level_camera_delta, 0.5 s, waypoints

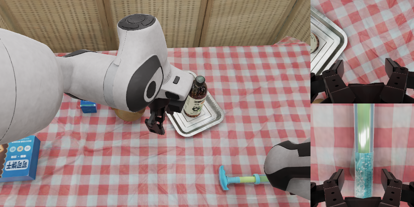R 391 746 194, 0 100 0, 3 0 -100, 55. L 30 616 317, 19 98 -11, -40 -2 -92, 62. Camera 775, 0 85 52, 100 0 0

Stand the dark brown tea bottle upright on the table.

R456383547499500500505 L447489660494559493499
